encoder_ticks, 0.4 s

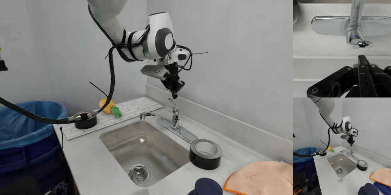R joints -5 31 14 -96 -19 143 28, 751 70 183, 31 -6 -95, 15 99 -1, 0. Camera 165 -341 455, 65 66 -37, 71 -70 -1
1986,2406,2202,960,1826,3670,2366,0

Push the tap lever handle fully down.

1991,2340,2191,799,1796,3777,2421,0
